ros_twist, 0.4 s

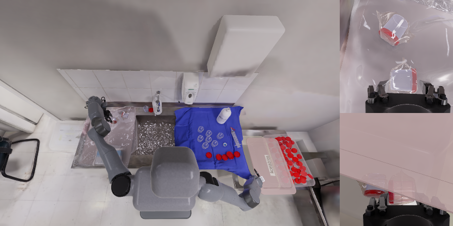R 74 -846 84, 14 -37 -92, -94 -34 -1, 54. L 571 512 388, -3 -20 -98, -95 -30 9, 67. Camera -20 -11 1637, 47 -2 -88, 0 -100 2

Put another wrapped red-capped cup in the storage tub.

right_twist: {linear: {x: 0.000, y: -0.008, z: -0.017}, angular: {x: 0.00, y: 0.00, z: 0.00}}
right_gripper: {position: 0.051}
left_twist: {linear: {x: 0.001, y: -0.001, z: -0.002}, angular: {x: 0.00, y: 0.00, z: 0.00}}
left_gripper: {position: 0.068}
